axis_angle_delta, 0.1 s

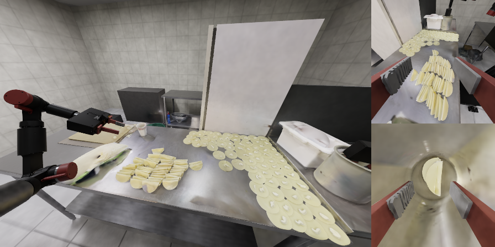R 440 -837 130, 13 -6 -99, -43 -90 0, 52. L 531 331 307, 11 -89 -43, -99 -13 1, 60. Base. Camera 100 2 583, 87 0 -50, 0 -100 0

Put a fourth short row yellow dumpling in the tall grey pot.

right position: -0.4 0.2 6.1; rotation: -0.42 -0.91 0.01 2.0; gripper: 5.3
left position: 0.0 0.0 0.0; rotation: -0.23 -0.66 -0.72 0.1; gripper: 6.0
base: 0.0 0.0 0.0
